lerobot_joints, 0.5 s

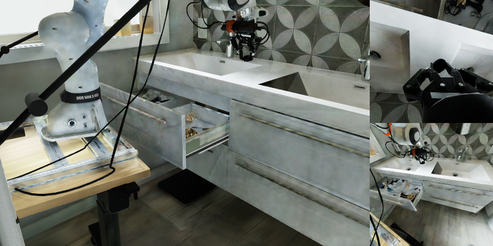R joints -48 33 49 -102 -25 134 -13, 695 -47 83, 20 7 -98, -38 92 -1, 45. Camera -222 -1032 330, 48 79 -39, 85 -52 -1
{"j1.pos": -48.5, "j2.pos": 33.1, "j3.pos": 49.4, "j4.pos": -102.1, "j5.pos": -25.4, "j6.pos": 134.0, "j7.pos": -13.0, "grip.pos": 52}

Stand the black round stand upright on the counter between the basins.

{"j1.pos": -40.3, "j2.pos": 44.9, "j3.pos": 42.8, "j4.pos": -89.6, "j5.pos": -29.8, "j6.pos": 132.9, "j7.pos": -11.4, "grip.pos": 6}
